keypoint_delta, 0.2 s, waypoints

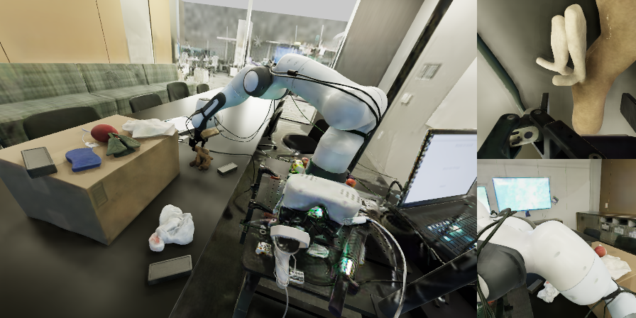R -193 581 1019, -10 99 9, -64 1 -77, 75. Camera 627, 8 52 85, 99 -15 0

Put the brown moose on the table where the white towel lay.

R493520504502501503494499497
